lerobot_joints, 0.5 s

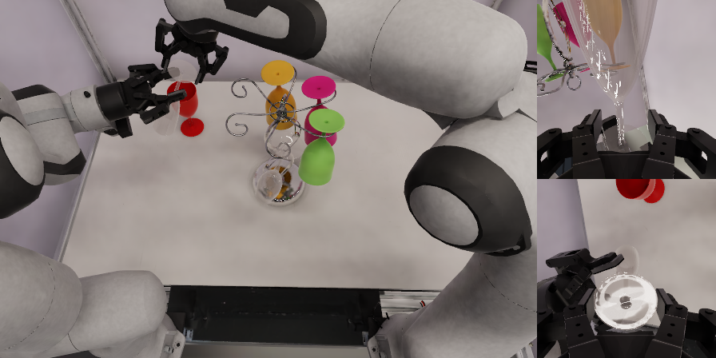R joints 33 12 10 -93 21 119 -5, 464 201 406, -4 42 -90, -10 -90 -42, 57. L joints 12 -5 11 -146 -89 85 -73, 467 226 366, 33 -94 7, 92 34 19, 47. Camera -98 9 947, 50 2 -87, 3 -100 -1
{"right_j1.pos": 32.9, "right_j2.pos": 11.7, "right_j3.pos": 9.6, "right_j4.pos": -93.3, "right_j5.pos": 20.7, "right_j6.pos": 118.8, "right_j7.pos": -5.4, "right_grip.pos": 67, "left_j1.pos": 12.2, "left_j2.pos": -5.2, "left_j3.pos": 11.3, "left_j4.pos": -146.2, "left_j5.pos": -88.8, "left_j6.pos": 85.4, "left_j7.pos": -72.8, "left_grip.pos": 55}

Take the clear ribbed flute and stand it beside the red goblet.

{"right_j1.pos": 32.9, "right_j2.pos": 11.7, "right_j3.pos": 9.6, "right_j4.pos": -93.3, "right_j5.pos": 20.7, "right_j6.pos": 118.8, "right_j7.pos": -5.4, "right_grip.pos": 19, "left_j1.pos": 12.2, "left_j2.pos": -6.8, "left_j3.pos": 11.0, "left_j4.pos": -147.0, "left_j5.pos": -88.8, "left_j6.pos": 86.4, "left_j7.pos": -73.8, "left_grip.pos": 55}
